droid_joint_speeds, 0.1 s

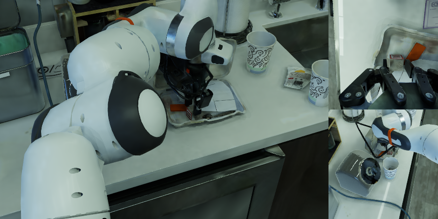R joints -6 54 -40 -67 33 109 34, 644 -385 45, -3 1 -100, 98 19 -3, 42. Camera -193 -38 859, 70 -22 -68, -30 -95 0

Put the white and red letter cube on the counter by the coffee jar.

[0.00, 0.02, 0.01, -0.02, 0.00, 0.04, 0.00, 0.52]
